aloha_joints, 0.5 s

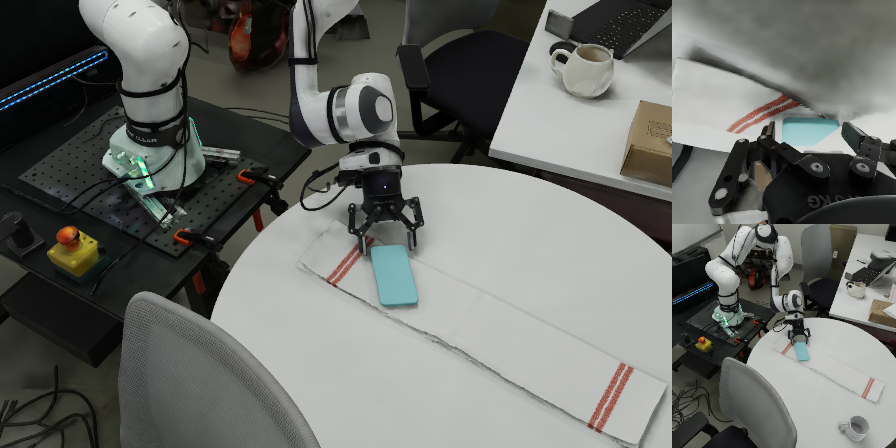R joints 73 51 -52 -136 -63 171 148, 496 55 6, 45 -56 -70, 77 64 -2, 88. Camera 860 -692 959, -38 58 -72, 85 52 -2
[1.281, 0.891, -0.908, -2.370, -1.097, 2.981, 2.582, 1.00]

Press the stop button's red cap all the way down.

[1.287, 0.890, -0.914, -2.373, -1.093, 2.983, 2.580, 1.00]
